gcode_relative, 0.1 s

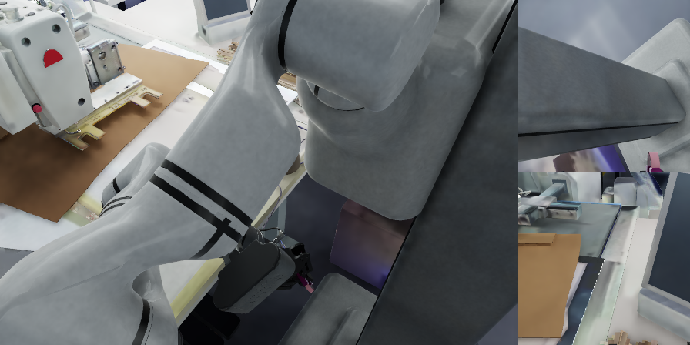R 425 -322 138, 78 22 -59, 25 -97 -3, 62. L 9 168 -27, -43 -45 -78, 39 69 -61, 8. Camera -112 478 554, 39 -58 -72, -83 -56 0

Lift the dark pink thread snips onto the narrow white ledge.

T2 G91 G1 X5.6 Y6.4 Z13.5 A-1.3 B0.2 C-3.9 S0.0
